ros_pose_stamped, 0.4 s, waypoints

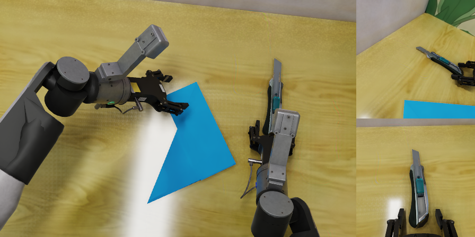R 410 -150 14, 76 -7 -65, -8 -100 0, 56. L 455 70 58, 26 -68 -69, -83 -53 21, 69. Camera 163 26 981, 25 3 -97, 12 -99 0
right_pose: {position: {x: 0.4104, y: -0.1496, z: 0.0140}, orientation: {x: 0.906, y: -0.036, z: 0.421, w: 0.019}}
right_gripper: {position: 0.0558}
left_pose: {position: {x: 0.4550, y: 0.0705, z: 0.0579}, orientation: {x: 0.824, y: -0.407, z: 0.290, w: 0.268}}
left_gripper: {position: 0.0694}

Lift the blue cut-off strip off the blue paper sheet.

right_pose: {position: {x: 0.4103, y: -0.1490, z: 0.0138}, orientation: {x: 0.907, y: -0.036, z: 0.420, w: 0.019}}
right_gripper: {position: 0.0557}
left_pose: {position: {x: 0.4496, y: 0.0675, z: 0.0455}, orientation: {x: 0.821, y: -0.439, z: 0.278, w: 0.234}}
left_gripper: {position: 0.0704}
